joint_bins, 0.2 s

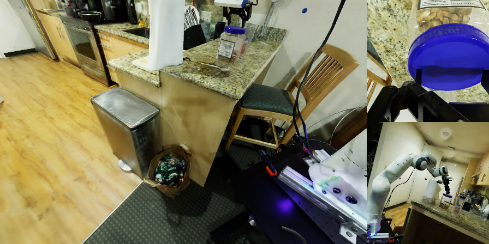R joints -10 28 19 -74 -38 105 83, 739 -55 182, 18 -46 -87, 92 38 -1, 78. Camera 22 617 310, 65 -36 -67, -43 -90 7

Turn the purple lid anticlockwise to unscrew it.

128 128 128 127 128 129 129 228
